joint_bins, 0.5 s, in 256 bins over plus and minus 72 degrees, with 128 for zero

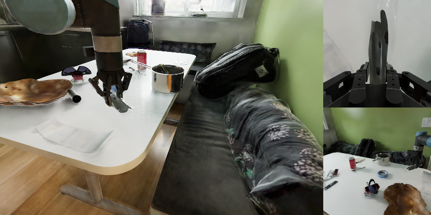R joints -208 -75 128 -143 -90 -110, 454 -84 87, -1 1 -100, 99 -13 -1, 27. Camera 200 -498 330, 67 55 -50, 65 -76 4

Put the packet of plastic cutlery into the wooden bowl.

129 127 129 129 127 131 0
